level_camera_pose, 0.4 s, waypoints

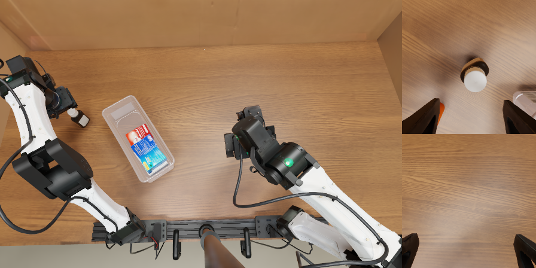R 122 678 238, -13 81 58, 98 2 18, 94. L -464 744 358, -14 97 20, 84 1 54, 61. Camera 900, -1 94 34, 100 1 0
R531669310487581558598502518094 L384686339486597520584501554061

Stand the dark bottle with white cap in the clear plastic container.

R561667310499578563600499503095 L384686340486597520584501554060
